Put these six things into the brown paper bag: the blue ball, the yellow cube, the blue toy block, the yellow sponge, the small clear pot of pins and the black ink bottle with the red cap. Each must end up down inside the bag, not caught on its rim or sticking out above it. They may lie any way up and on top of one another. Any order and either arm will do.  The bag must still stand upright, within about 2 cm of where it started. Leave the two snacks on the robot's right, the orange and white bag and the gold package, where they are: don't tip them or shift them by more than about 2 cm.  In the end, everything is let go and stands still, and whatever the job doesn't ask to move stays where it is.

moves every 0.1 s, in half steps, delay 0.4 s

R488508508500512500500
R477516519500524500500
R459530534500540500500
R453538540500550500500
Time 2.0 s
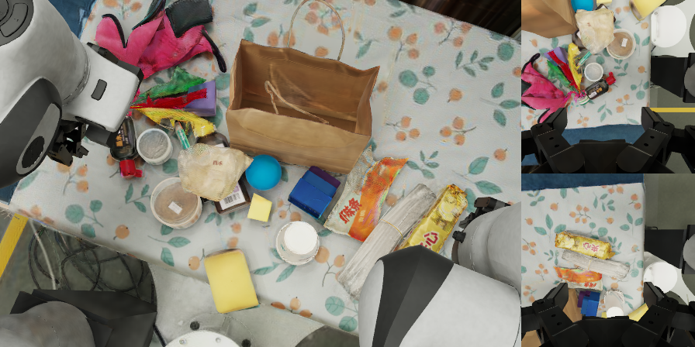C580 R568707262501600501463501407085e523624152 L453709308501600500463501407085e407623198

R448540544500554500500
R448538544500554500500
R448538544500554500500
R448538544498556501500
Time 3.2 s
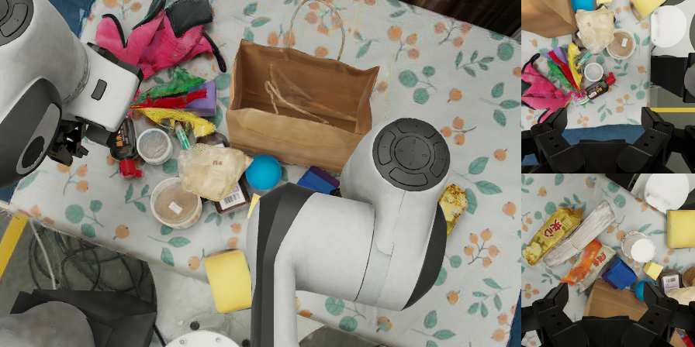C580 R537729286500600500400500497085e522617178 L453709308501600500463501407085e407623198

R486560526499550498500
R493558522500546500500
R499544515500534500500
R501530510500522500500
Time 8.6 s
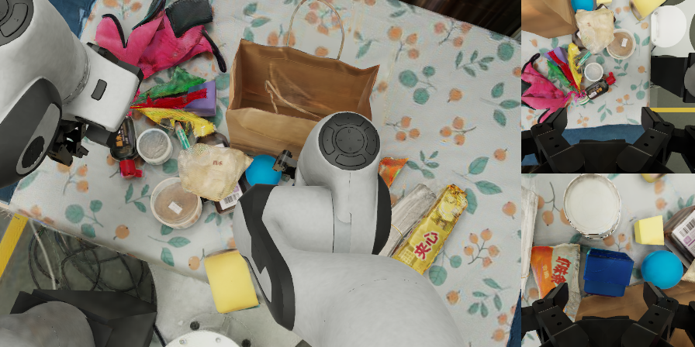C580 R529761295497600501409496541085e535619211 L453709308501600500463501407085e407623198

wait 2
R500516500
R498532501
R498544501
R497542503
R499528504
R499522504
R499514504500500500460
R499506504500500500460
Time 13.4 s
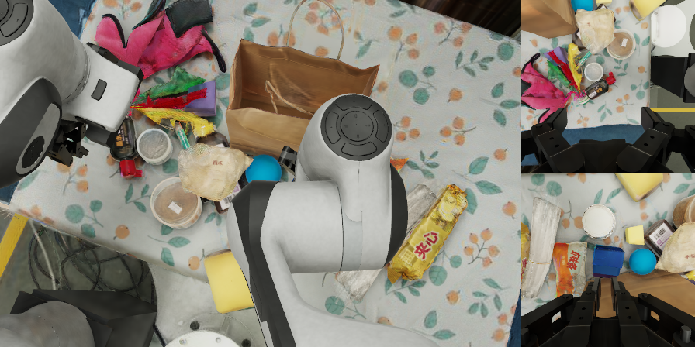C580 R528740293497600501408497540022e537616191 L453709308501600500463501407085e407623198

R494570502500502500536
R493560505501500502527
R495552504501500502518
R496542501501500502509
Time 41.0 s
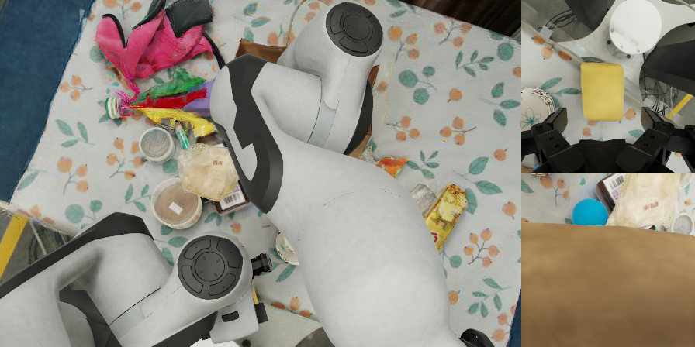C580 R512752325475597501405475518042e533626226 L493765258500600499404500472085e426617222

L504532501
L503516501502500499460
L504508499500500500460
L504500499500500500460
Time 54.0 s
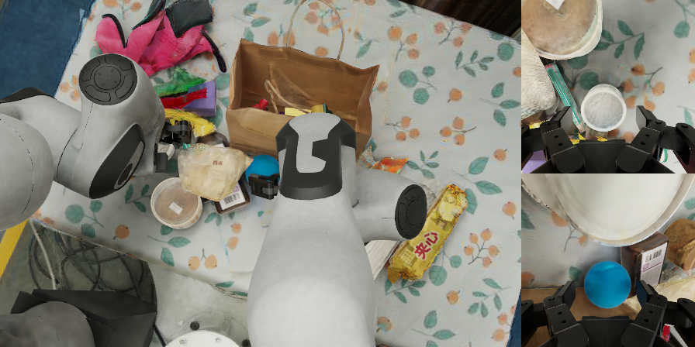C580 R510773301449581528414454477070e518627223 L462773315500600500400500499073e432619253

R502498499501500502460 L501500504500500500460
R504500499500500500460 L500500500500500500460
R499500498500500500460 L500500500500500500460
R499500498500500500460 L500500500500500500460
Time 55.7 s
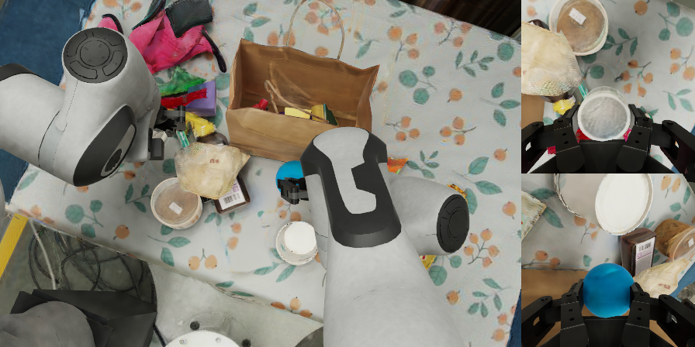C580 R527752295454584527411458482044e540618201 L465743316501600501400501501054e418616230

R624394484474520467490e490502412 L555390517499508503490
R619396496474520467490e477500453 L577406526498510501490
R595406528476518473490 L608452536498508501490
R574422546479516478490 L619484543498506501490
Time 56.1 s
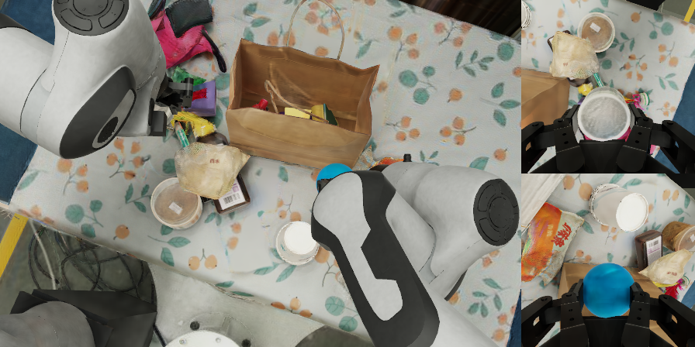C580 R541739292466592522406467494044e548616185 L470719318501600500400501506054e414616223

R569432552479514478490 L629506529499506503490
R565434547481512481490 L630502514500506500490
R543452532487510488490 L617498495500506500490
R531470521490506491490 L604502487500506500490
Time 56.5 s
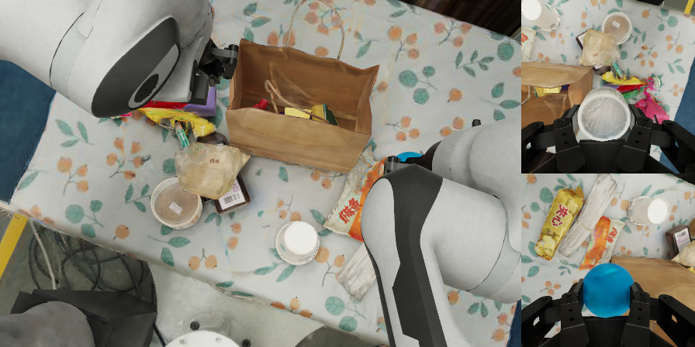C580 R565717297490599508401489512044e545616181 L493707325501600500401501513054e421616231

R515490505496504495490 L571504492
R507498502 L549502495
L516498503
hold
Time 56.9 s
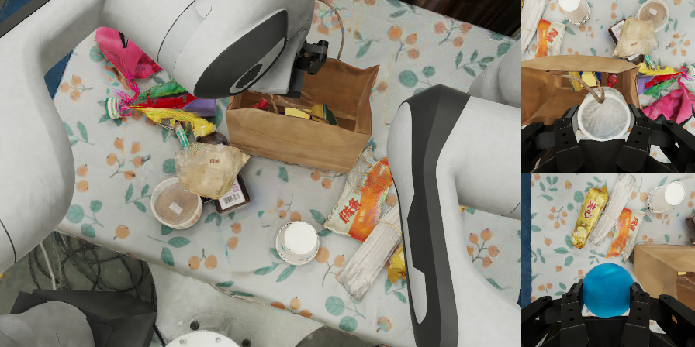C580 R573708303499600501402499518044e544616189 L517708323501600500402501518054e431617241

hold
hold
hold
hold
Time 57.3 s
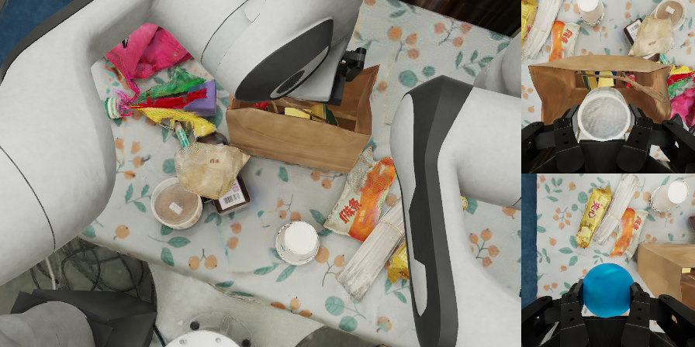C580 R573708303499600500402499518044e544616190 L522708323501600500402501518054e435618244

hold
hold
hold
hold
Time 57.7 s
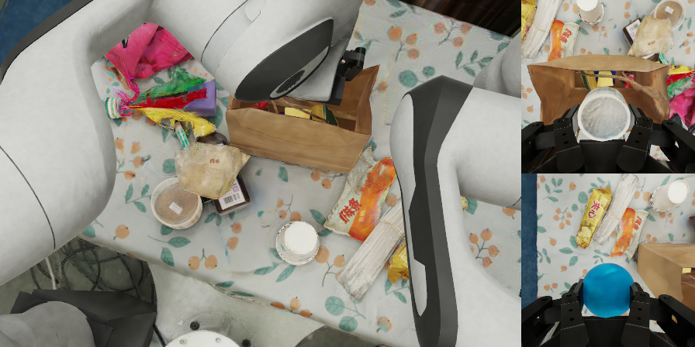C580 R573708303499600500402499519044e544616190 L521708323501600500402501518054e435618244

L500522500
L499544498498502501490
L499576498
L502588499498500501490
L501598497
L501604497498500501490
L498594494496500499490
L498578494494500500490
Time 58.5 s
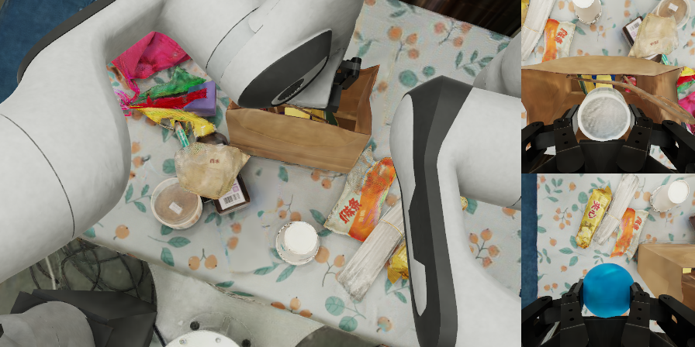C580 R573708303499600500402499519044e544616190 L521724323499600498402500518054e439619249

L499552496
L501542496
L501534496
L499530498
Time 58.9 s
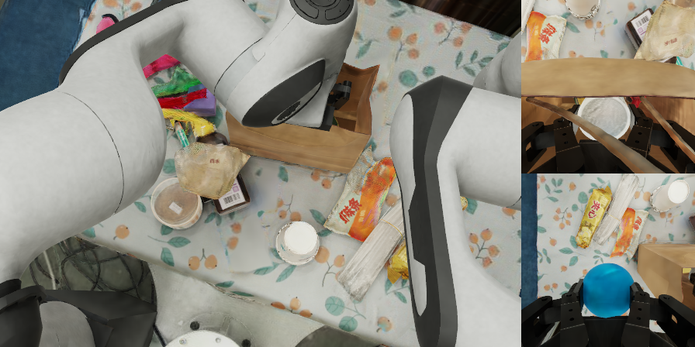C580 R573708303499600500402499519044e544616190 L521742322498600495402499518054e443622254

L500514500499500498516
L500502500499500498516
L500496500499500498516
L499498498500500500510
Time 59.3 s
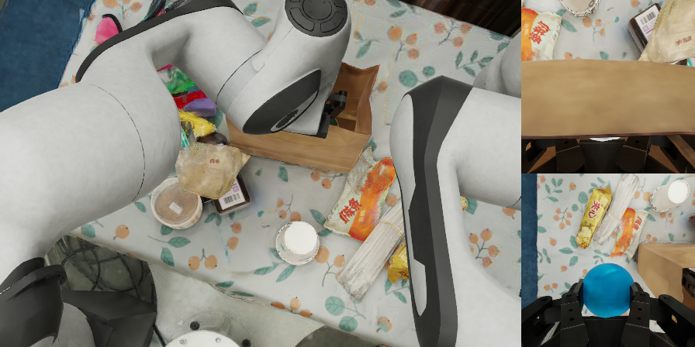C580 R573708303499600500402499519044e544616190 L521749321499600494402500518054e445624257

hold
hold
hold
hold
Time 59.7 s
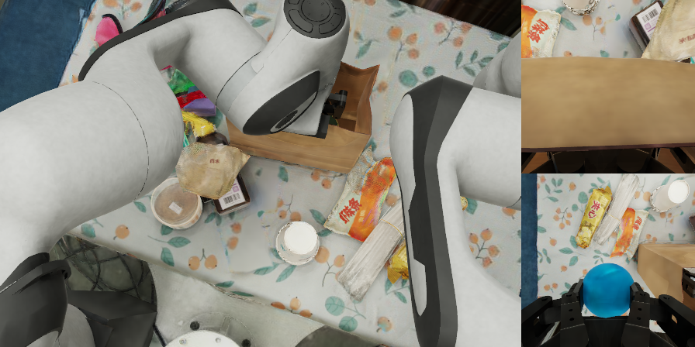C580 R573708303499600500402499519044e544616190 L521749321499600494402500518070e446624257

L501472502
L501444504
L502402506504500499500
L503384508508500497500
R479498512 L498374505508500497500
R460498525499500498490 L491374505
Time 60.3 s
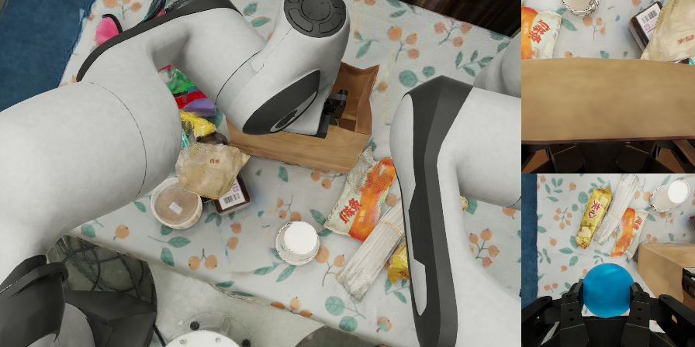C580 R573708303499600500402499519044e544616190 L521744322499600495402500518070e444623255

R429496544499498496490 L449402512
R415496553499500496490 L411430519501500502500
R404494553499500496490 L378466522500500500515
R401494550497500497490 L377476518499502498515
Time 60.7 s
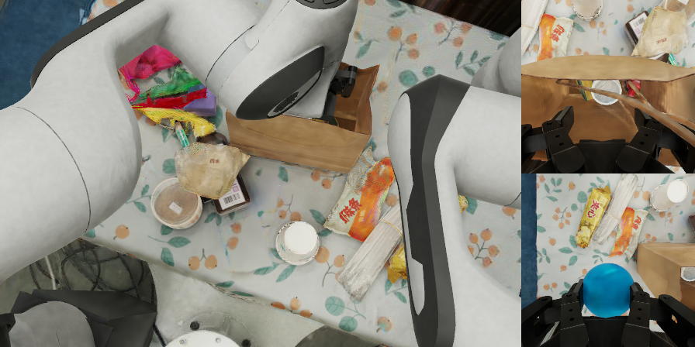C580 R570708305500600501402500519044e543616192 L520718323501600500402501518070e435618246

R396498541498502494490 L377486512499502498512
R394500535 L375488512
R404504521499500496490 L384490507
R419502516 L394492507
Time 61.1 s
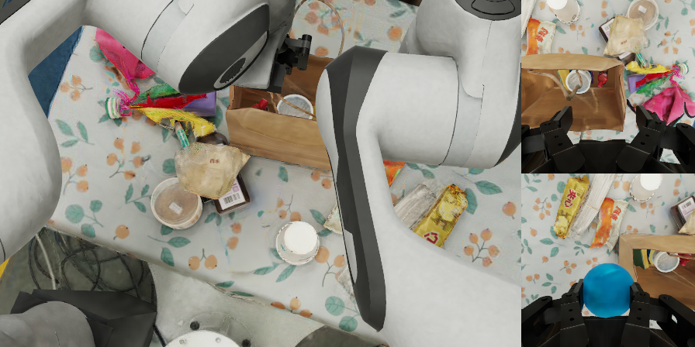C580 R548707317504600499402504518044e539617200 L495707328500600500402500518084e425616235

R445502511499500496490 L427496504
R460500508 L452498502
R484500502 L483498500
R496498501 L494500500
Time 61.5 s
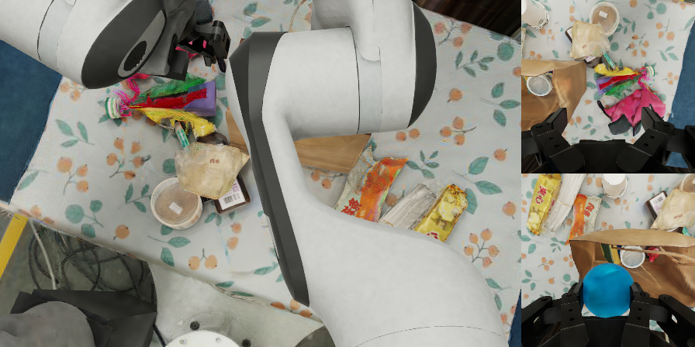C580 R529708322506600499402506518044e535618205 L472705330501600500402501518085e417615227

hold
hold
hold
hold
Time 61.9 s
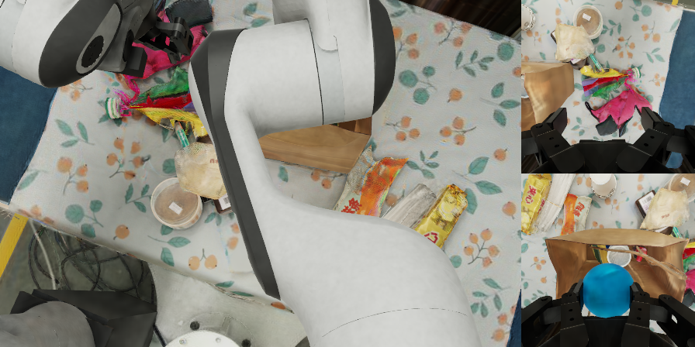C580 R525708323507600499402507518044e534618207 L468704330501600500402501519085e415616224

R505524496498500494490
R509550495496500489490
R517588494493500481490
R518604498492500477490
R521604493489502476490
R518596491488502479490
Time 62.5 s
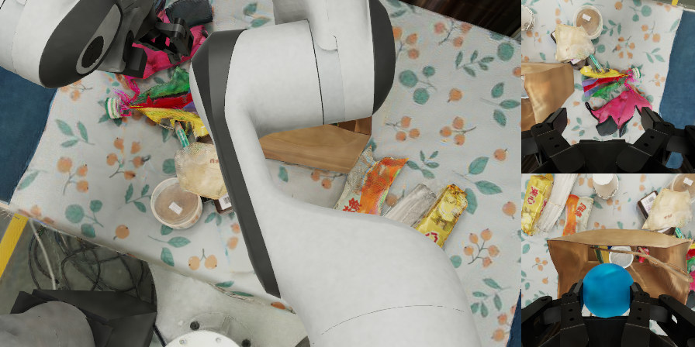C580 R527715322513599496403513518044e533620210 L468705330501600500402501519085e415616224

R514572491490500484490
R511556494492500490490
R506536498
R502530499
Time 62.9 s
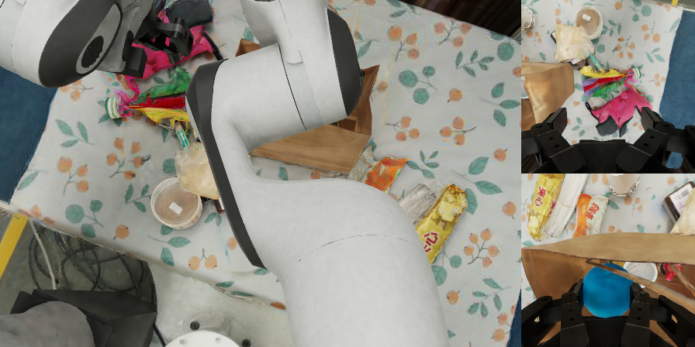C580 R531734320527596488406529517044e530623218 L468705330501600500402501519085e415616225

R501516502502500499523
R502506499502500499523
R500498500502500499523e487498494
R499498498502500499516e487498494
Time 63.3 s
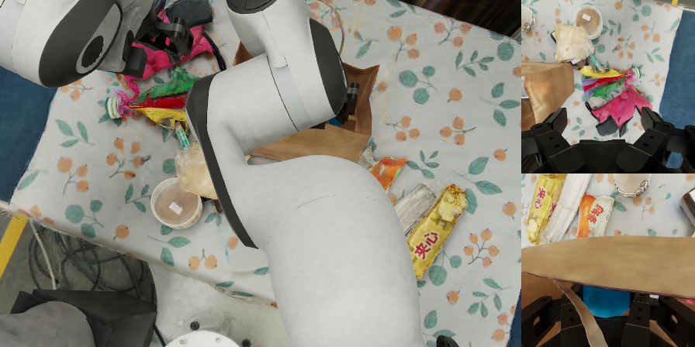C580 R532743319531594485407533515044e527626224 L468705330501600500402501519085e415616225

R497500497501500502507
hold
R504498501
R496498499
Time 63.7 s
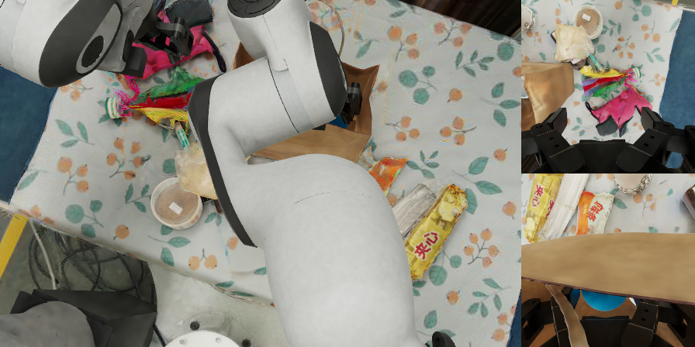C580 R532744319531594485407534516068e527626225 L468705330501600500402501519085e415616225

R493500498
hold
R504500501
hold
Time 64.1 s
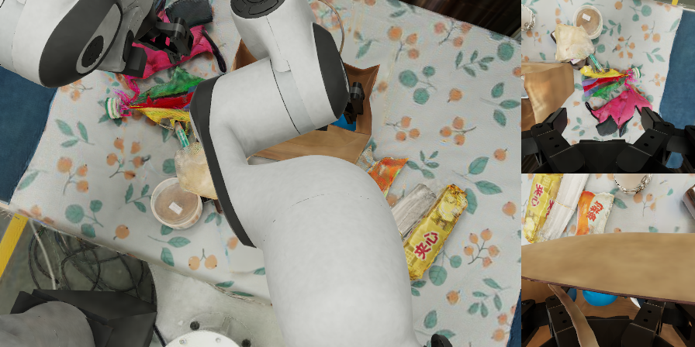C580 R532744319531594486407533516068e526626224 L468705330501600500402501519085e415616225

hold
hold
hold
hold
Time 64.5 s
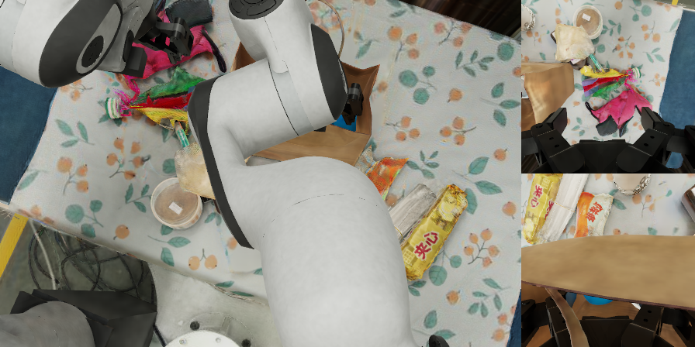C580 R532744319531594485407533516068e526626224 L468705330501600500402501519085e415616225

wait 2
R499474503
R498448505503500501500
R491410510510498511500
R482392510516498522500
R484384508516498526500
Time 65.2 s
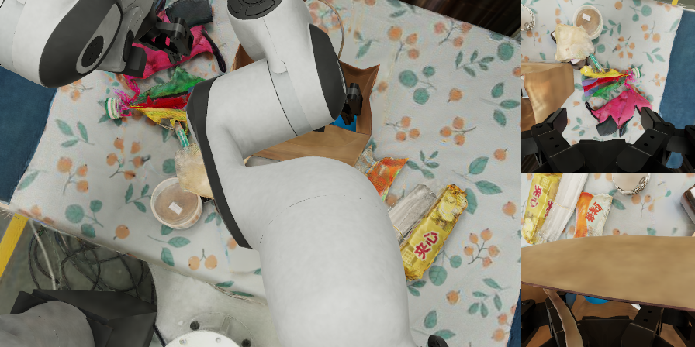C580 R532742320530594486407532516068e527624221 L468705330501600500402501519085e415616225

R487384507511498526500
R480388516505500521517
R475388526502500518517
R477400531500500513514
